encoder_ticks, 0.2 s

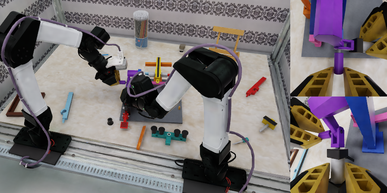R joints 60 102 34 38 14 45, 243 50 60, 62 62 -48, 35 -76 -54, 22. L joints -18 92 57 -35 29 55, 291 109 85, 11 -55 -83, -99 -17 -2, 14. Camera -433 -181 755, 69 17 -70, 23 -97 -1
2734,3203,2432,2483,2202,2562,22,1840,3099,2697,1655,2378,2677,14

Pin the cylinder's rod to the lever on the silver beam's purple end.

2734,3203,2430,2487,2202,2560,0,1828,3102,2705,1666,2382,2667,0
